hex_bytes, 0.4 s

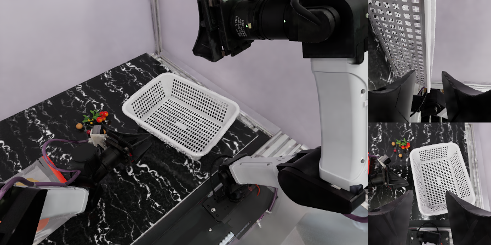R 44 254 415, -60 41 68, 75 0 66, 48. L -119 590 420, 58 7 81, 3 -100 7, 40. Camera 698, 0 77 64, 100 0 0

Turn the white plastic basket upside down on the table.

7FE7FB8008007FE8007247F78048FF8107F37F98A6
